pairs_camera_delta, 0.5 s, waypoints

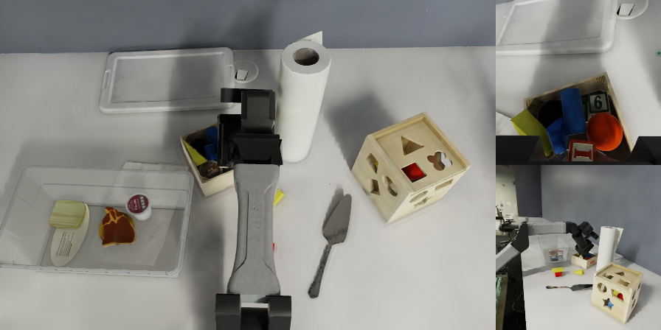R -43 -15 839, -34 -16 93, 94 -3 34, 29. Camera 780, -1 -51 -86

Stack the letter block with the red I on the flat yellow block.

position x=+2 y=-28 z=-97 rotation rx=+11.4 ry=+0.6 rz=+0.0 grip=-6
